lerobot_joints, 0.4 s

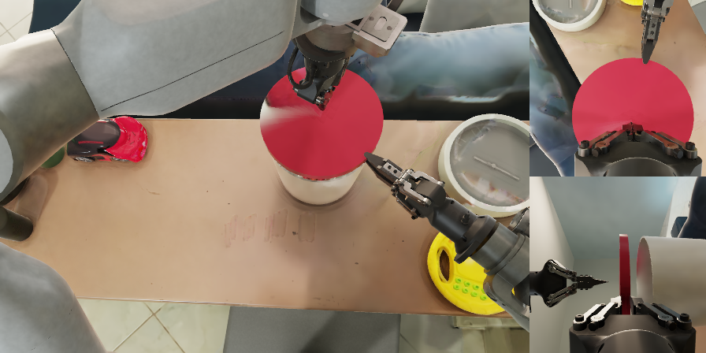R joints 101 -46 -142 133 147 -28 22, 401 -46 231, 55 84 -2, -1 -2 -100, 14. L joints 101 79 -79 -84 -56 23 76, 460 35 268, 0 -1 -100, -92 39 0, 0. Camera 156 19 876, 29 13 -95, 15 -98 -9
{"right_j1.pos": 100.9, "right_j2.pos": -46.1, "right_j3.pos": -142.3, "right_j4.pos": 133.1, "right_j5.pos": 146.8, "right_j6.pos": -27.6, "right_j7.pos": 21.8, "right_grip.pos": 16, "left_j1.pos": 100.9, "left_j2.pos": 78.9, "left_j3.pos": -79.3, "left_j4.pos": -83.8, "left_j5.pos": -55.7, "left_j6.pos": 22.9, "left_j7.pos": 76.0, "left_grip.pos": 0}

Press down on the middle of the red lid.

{"right_j1.pos": 100.4, "right_j2.pos": -42.4, "right_j3.pos": -143.8, "right_j4.pos": 132.7, "right_j5.pos": 146.6, "right_j6.pos": -25.8, "right_j7.pos": 21.2, "right_grip.pos": 30, "left_j1.pos": 102.1, "left_j2.pos": 79.2, "left_j3.pos": -78.1, "left_j4.pos": -85.6, "left_j5.pos": -56.5, "left_j6.pos": 23.2, "left_j7.pos": 72.9, "left_grip.pos": 0}
